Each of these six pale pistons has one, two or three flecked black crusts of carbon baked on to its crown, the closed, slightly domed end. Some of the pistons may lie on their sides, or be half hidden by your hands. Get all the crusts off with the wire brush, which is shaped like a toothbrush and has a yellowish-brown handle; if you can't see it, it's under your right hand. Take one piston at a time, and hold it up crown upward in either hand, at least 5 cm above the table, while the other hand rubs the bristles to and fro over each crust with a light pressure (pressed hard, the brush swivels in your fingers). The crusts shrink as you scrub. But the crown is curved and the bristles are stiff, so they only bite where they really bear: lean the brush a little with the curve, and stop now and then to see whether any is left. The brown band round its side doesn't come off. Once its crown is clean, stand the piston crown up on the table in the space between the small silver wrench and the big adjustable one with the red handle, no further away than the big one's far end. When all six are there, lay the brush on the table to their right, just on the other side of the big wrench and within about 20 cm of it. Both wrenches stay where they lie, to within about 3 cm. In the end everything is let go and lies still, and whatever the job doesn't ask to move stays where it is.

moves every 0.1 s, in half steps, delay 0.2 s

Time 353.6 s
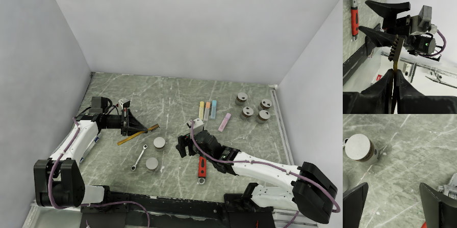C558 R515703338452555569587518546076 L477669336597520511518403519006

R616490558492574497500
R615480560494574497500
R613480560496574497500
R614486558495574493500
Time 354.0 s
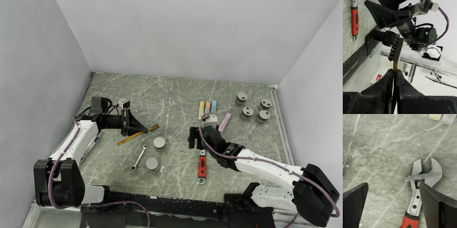C558 R531705346479560577598518513076 L477669336597520511518403519006

R616496554493574489500
R617498549492574487500
R619494549494574487500
R621492547496574484500
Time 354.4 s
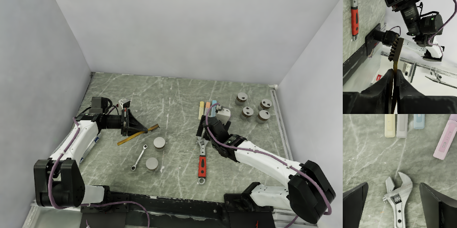C558 R545704356507561579596517479076 L477669336597520511518403519006

R623492547498574482500
R625494544497574480500
R628496542499574476500
R632496539499574474500
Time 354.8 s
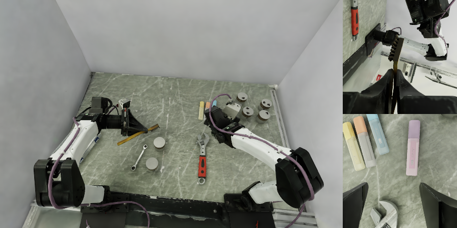C558 R559705366536561571584513447076 L477669336597520511518403519006

R630496540498572470500
R630494540500570470500
R624498538498564468500
R621504535498558468500
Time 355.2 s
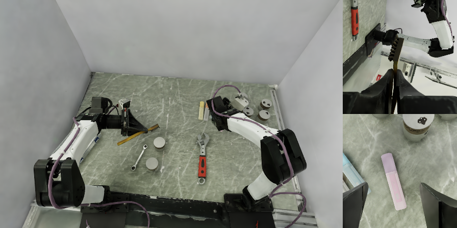C558 R575707376562556555562508422076 L477669336597520511518403519006

R602504525494546472500
R585500515493536477500
R558490499493522481500
R539480489492514485500
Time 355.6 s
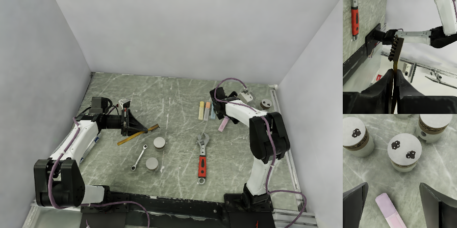C558 R589711385579548537540505408076 L477669336597520511518404519006

R530480482492508487500
R526480483491506489500
R524482485491506489500
R524482485491506489500
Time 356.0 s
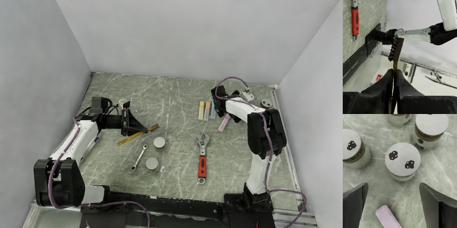C558 R592711387582546533535504407076 L477669336597520511518404519006

R522484485491506491500
R518490486491504493500
R510498487491502495500
R503502492
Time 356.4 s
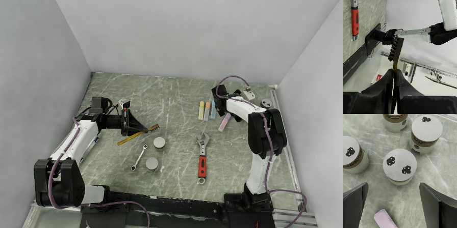C558 R595709386584544531533502406076 L477669336597520511518404519006

hold
hold
R496502502
R496502502
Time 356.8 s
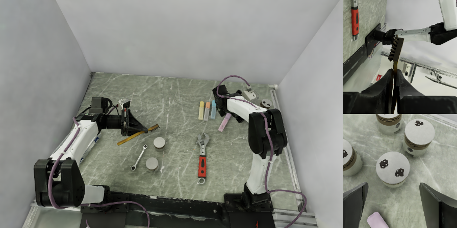C558 R596709384586543529533498405076 L477669336597520511518404519006

R496502502
R496502502
R496502502
R496500502
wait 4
R510510515504498501500
R522520527506496503500
R532532530506496501500
R543548521
R542556511494498501500
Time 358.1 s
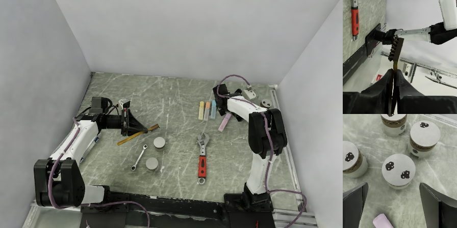C558 R597708387585542531533502406076 L477669336597520511518404519006

R536558510492496501500
R527552507492496503500
R523550503492496503500
R516546500493496505500
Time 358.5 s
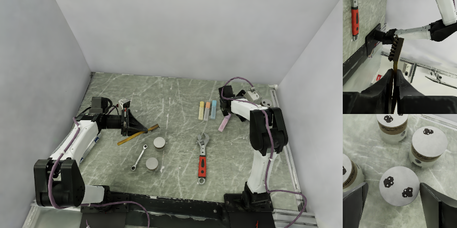C558 R603714390586541530532502405076 L477669336597520511518404519006

R512544496493496505500
R507540493493496505500
R505536489492496503500
R501532490492496503500
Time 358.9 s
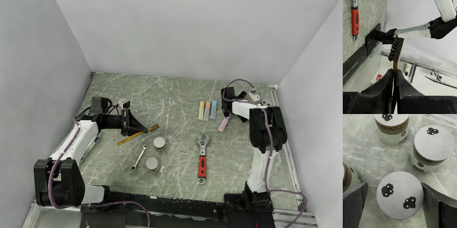C558 R606718391586541529531502405076 L477669336597520511518404519006

R500528488492496503500
R501524490492496503500
R500522488492496503500
R500522488492496503500
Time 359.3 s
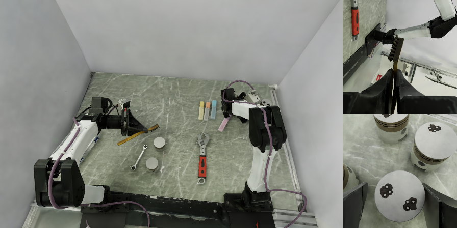C558 R606720391586541529531502405076 L477669336597520511518404519006

R500522488492496503500
R501518490492496503500
R501510496
R502504500498498502460
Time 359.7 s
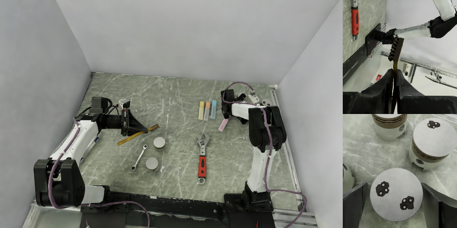C558 R606722389586542529532500405076 L477669336597520511518404519006

R502500500500500502460
R500500500502500502460
R500500500502500502460
R500500500502500500460
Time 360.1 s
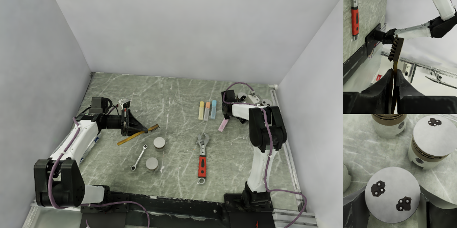C558 R606723389585543529533499406056 L477669336597520511518404519006

R500500500500500500460
R497484508502496502490
R494468517500492502490
R478444515504478501490
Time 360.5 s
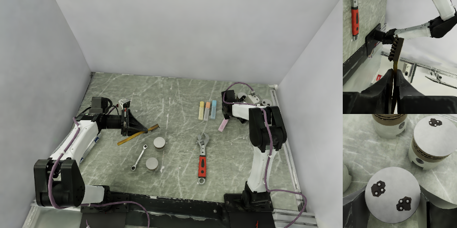C558 R606723389585543530534498406056 L477669336597520511518404519006

R463422511506464501490
R443408497508446501490
R431394495514436500490
R417400497518428500490
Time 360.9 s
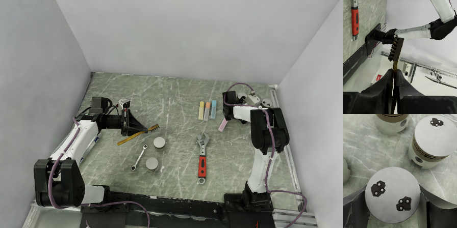C558 R605722387582546535542495409056 L477669336597520511518404519006

R411414499520424499490
R411428499520424497490
R411436497518424498490
R407434500520422499490
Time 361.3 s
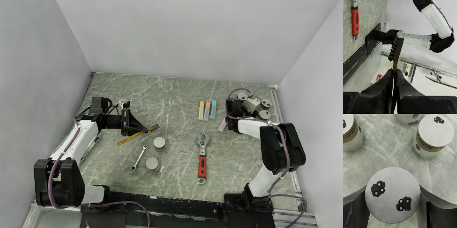C558 R596715380566548558568496427056 L477669336597520511518404519006

R405430500522422501490
R403432498525420503490
R401436495525420503490
R398440493523418505490
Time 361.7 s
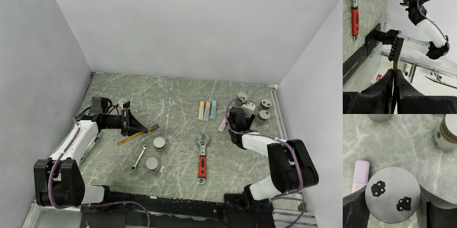C558 R586714373542550576589496454056 L477669336597520511518404519006

R398442489523418505490
R398440489525418505490
R401442485525420505490
R403442482525420505490
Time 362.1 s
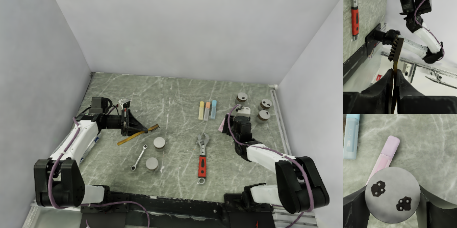C558 R575714366511551585599500487056 L477669336597520511518404519006

R407442482525420505490
R413442479525420505490
R414446473525420505490
R413454467521420505490
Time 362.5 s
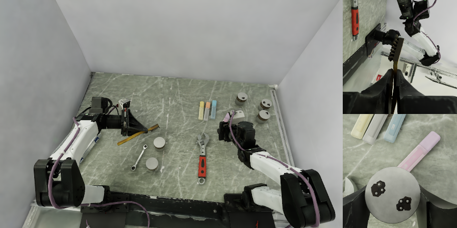C558 R564713361479549585598503522056 L477669336597520511518404519006

R414458461521420505490
R414460459519420506490
R418460456519420506490
R418458456519420506490 L499496508502498500495
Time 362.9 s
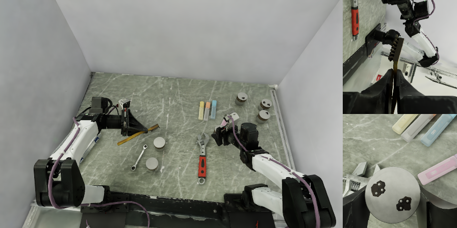C558 R554712355451546574585505553056 L477669336597520511518404519006

R420456458517418506490 L500494516504496499495
R420452462517418506490 L528498517506502499495
R419448464519418508490 L558504513508510499495
R420448458517418508490 L607520498506524499495
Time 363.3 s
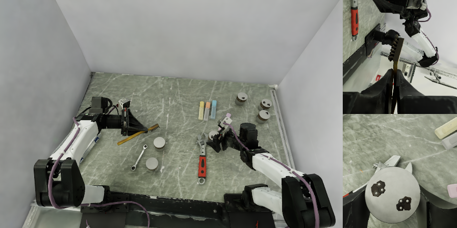C558 R545712346429545554563507577056 L477669337597520512517404520006

R419452448515416508490 L642530488504536498495
R415450452513418510490 L656540490502536498495
R418448456514422512490 L659540496504534498495
R427450467512436513490 L624534508506520497495
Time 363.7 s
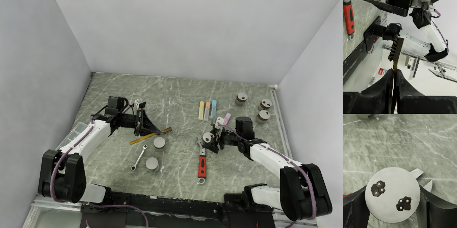C558 R537709342415544529535505594056 L492673334598520496520404518006

R438452476512448513490 L595522518510510497495
R455456482510464513490 L554496525513500494495
R468460486508474513490 L530480528515496494495
R476464489506482513490 L517472526515496492495
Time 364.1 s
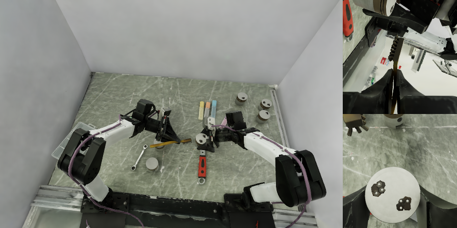C558 R529707339410543508510502600056 L510683330596521480525406521006

R477462493506484513490 L515474520515498494495
R475462495506486513490 L514476516513498494495
R475462497506486513490 L512478517513498494495
R477464497504488514490 L512480513511500494495
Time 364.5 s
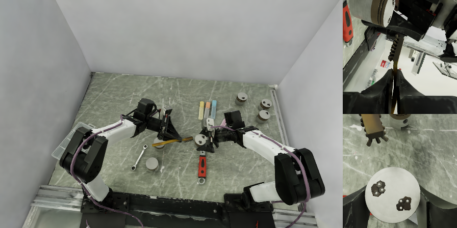C558 R528707337410543504506502600056 L512683332596521482524405520006

R485476496501492510490 L507486507508500497495
R493488495499496506490 L504494503
R497498494
hold
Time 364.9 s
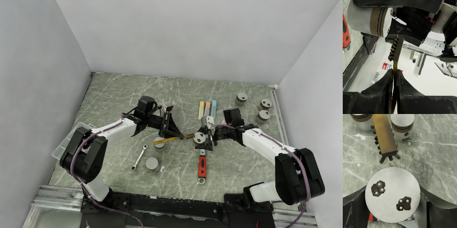C558 R526702338407538501501499600056 L513680334597519483522404515006

hold
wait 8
L505510493487516508495
L511518489474530515495
L533514506474536515495
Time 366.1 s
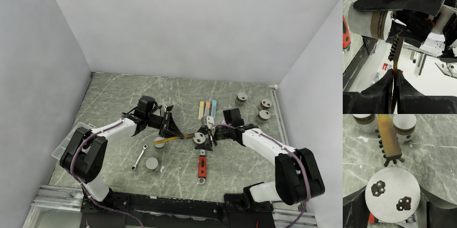C558 R525702337407537500500500600056 L513680334597520483522404515006

L546510512475538511495
L551510507483532506495
L553506503488528500495
L531516494490516499495
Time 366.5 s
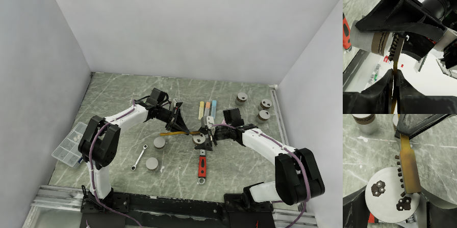C558 R525702337407537500500500600056 L521682340592525469532407518006

L513522494490508499495
L498514466488508502495
R500496502 L499510442488514502495
R500496502 L486510484488508500495
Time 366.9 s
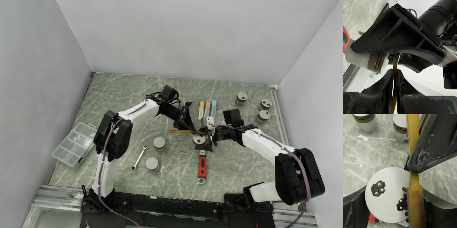C558 R525703337407537500500501600056 L527685342589526462534408518006

R499496504 L471510528488500498495
R499494506 L481508523490498499495
R499494506 L495508505492498501495
R499494504 L500506466493504505495
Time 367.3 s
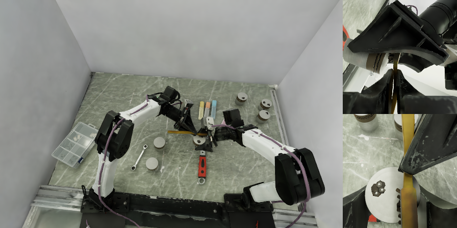C558 R526703336407538500501501600056 L528685341588525459535408518006

R499494504 L500506439491508507495
R498494502 L486506484490502503495
R497492506 L473506528490496501495
R497490510506498503490 L486502520492496503495
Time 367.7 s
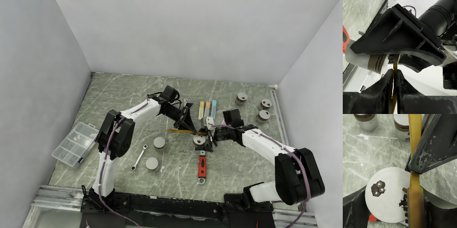C558 R526703336408539500501502600056 L527686341588524459534408519006

R497490508506498503490 L500504502495498505495
R500494502 L502506466495502507495
R500496500 L502506441491508509495
R498496500 L488506485493502505495
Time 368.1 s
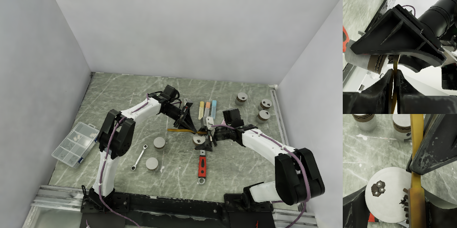C558 R525703337408538500501500600056 L527685342588524459534409521006

R496494502 L476506529492496503495
R497494504 L483506526495494505495
R499496504 L497508508497494506495
R499504496 L515510490504494503495
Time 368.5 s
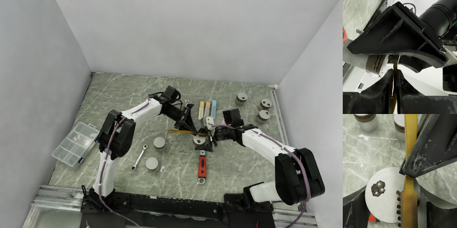C558 R525702337407538500500500600056 L528685341587524457535409521006

R499504494 L532506484510494503495
R499502494 L522490483525486493495
R501502496 L509472479535480487495
L484474472538474481495
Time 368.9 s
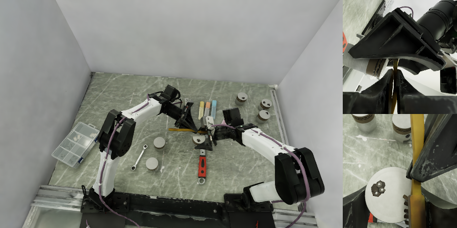C558 R525702337407538500500499600056 L529685342589523460534408522006

L472476471536472479495
R502506500 L466488470532476480495
R504506499 L462496473526478483495
R504506498 L471508480517486488495
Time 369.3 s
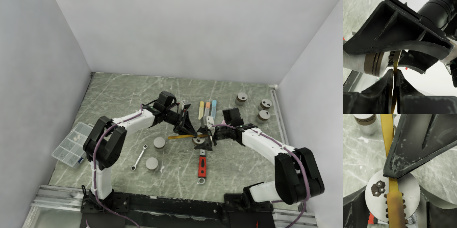C558 R525701337407536499498499600056 L527684336593523472527404510006

R504506499 L480520484507492491495
R504506499 L479524507502490498495
R504506498 L469528522498486502495
R504506498 L492524501499492504495
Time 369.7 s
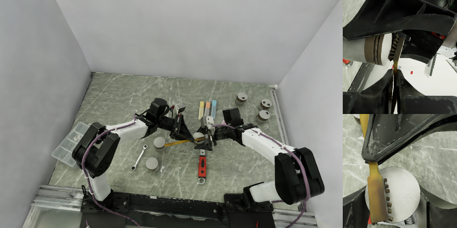C558 R525702337407536499498499600056 L524685332596518479519402503006

R504504498 L518518480501498506495
R502504498 L508516481501500504495
R501504496 L489516491500500502495
L469520512496492502495
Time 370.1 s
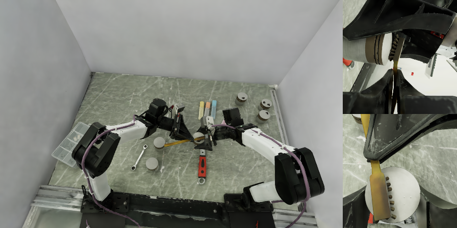C558 R525702337407537499499499600056 L525685332596518480519402501006

L457526528497486504495
L482520504499494504495
L513514478503500506495
L507512477502504502495
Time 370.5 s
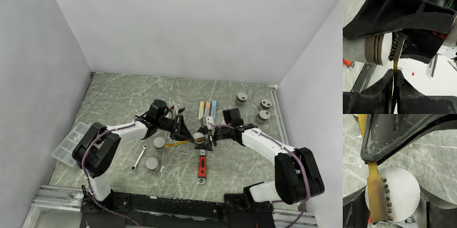C558 R525702337407537500499499600056 L524686333597518481519402502006

L490510487
R498496500 L469514510500494500495
R498496500 L455520528500488502495
R498496500 L482516504502494502495
